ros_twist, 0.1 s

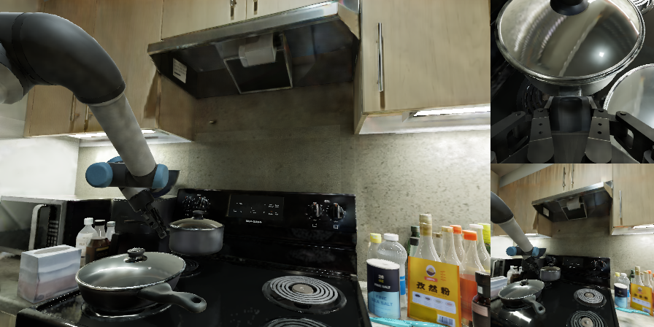R 654 115 140, 18 -56 -81, -95 -31 0, 37. Camera -132 -323 303, 98 19 10, 18 -98 3

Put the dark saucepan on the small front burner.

twist: {linear: {x: -0.120, y: -0.281, z: -0.012}, angular: {x: -0.06, y: 0.00, z: -0.54}}
gripper: {position: 0.000}
